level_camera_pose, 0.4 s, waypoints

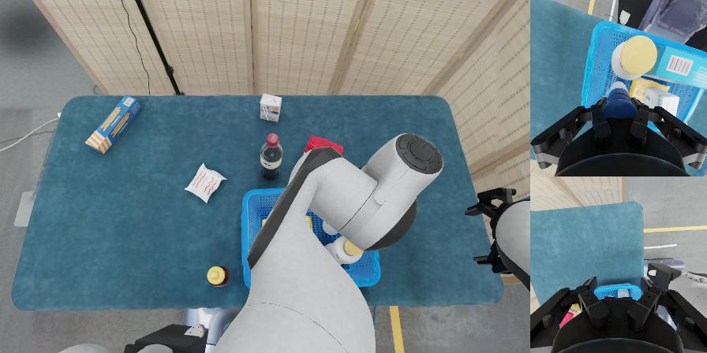R 429 549 91, 0 100 0, -9 0 -100, 84. L 208 667 160, -4 100 -3, -96 -4 -29, 48. Camera 848, 2 93 36, 100 -2 0
R607637273500600500491500400084 L552667290496600497404496471048

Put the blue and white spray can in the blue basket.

R607637273500600500491500400085 L553672292500600500404500471008
